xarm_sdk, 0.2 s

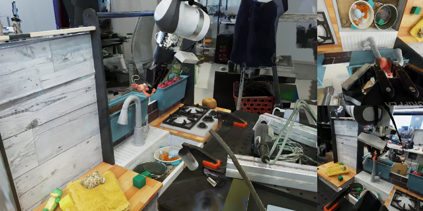R 615 -76 344, 27 22 -94, -10 98 20, 28. Camera 80 676 646, 52 -77 -37, -83 -56 0
arm.set_servo_cartesian([615.3, -75.9, 343.9, 168.3, 16.6, -177.5])
arm.set_gripper_position(260)

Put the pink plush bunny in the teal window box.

arm.set_servo_cartesian([658.7, -94.3, 349.4, 167.9, 18.1, -175.6])
arm.set_gripper_position(0)
